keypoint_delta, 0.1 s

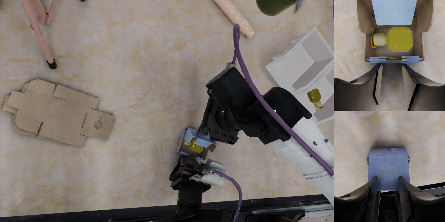R 255 618 -17, 1 100 -2, 95 -1 -32, 35. L 225 681 -94, 27 51 81, 95 1 -32, 34. Camera 703, 24 97 6, 97 -24 0

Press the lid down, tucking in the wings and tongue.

R496507487505500498496500501 L500500500496500501504500499
